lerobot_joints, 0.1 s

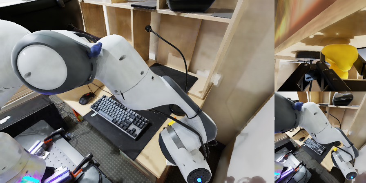R joints -33 53 -21 -97 90 109 -145, 551 -385 30, 72 44 -54, -52 85 -1, 55. Camera 104 -475 643, 61 44 -65, 58 -81 -1
{"j1.pos": -33.3, "j2.pos": 53.1, "j3.pos": -21.2, "j4.pos": -97.3, "j5.pos": 90.4, "j6.pos": 109.1, "j7.pos": -144.9, "grip.pos": 61}

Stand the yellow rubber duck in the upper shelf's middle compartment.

{"j1.pos": -31.1, "j2.pos": 45.3, "j3.pos": -22.8, "j4.pos": -103.9, "j5.pos": 88.3, "j6.pos": 109.2, "j7.pos": -143.1, "grip.pos": 16}
